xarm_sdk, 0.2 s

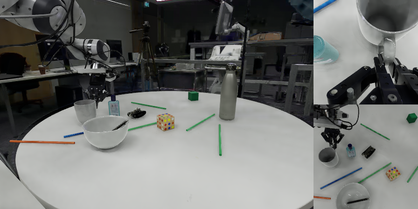R 564 257 49, -46 -29 -84, -53 85 0, 14. Camera 54 -564 326, 74 61 -28, 63 -78 -2
arm.set_servo_cartesian([563.6, 257.3, 49.5, 179.7, -32.8, -147.6])
arm.set_gripper_position(135)

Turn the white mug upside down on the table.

arm.set_servo_cartesian([563.8, 259.9, 65.1, 179.8, -32.9, -147.7])
arm.set_gripper_position(0)
